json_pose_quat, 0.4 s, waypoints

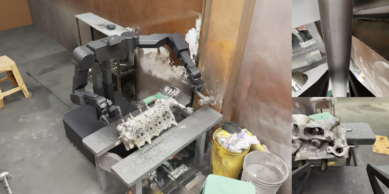R 371 -232 117, 93 -1 -38, -2 -100 -2, 99. L 516 431 118, 11 19 -97, 28 93 22, 31. Camera 1494 -986 1219, -61 56 -56, 67 74 0
{"right": {"position": [0.371, -0.232, 0.117], "rotation": [0.003, -0.830, 0.013, -0.557], "gripper": 0.099}, "left": {"position": [0.516, 0.431, 0.118], "rotation": [0.042, 0.149, 0.982, 0.104], "gripper": 0.031}}

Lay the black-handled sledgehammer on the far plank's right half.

{"left": {"position": [0.553, 0.403, 0.146], "rotation": [0.081, -0.065, 0.994, 0.022], "gripper": 0.000}}
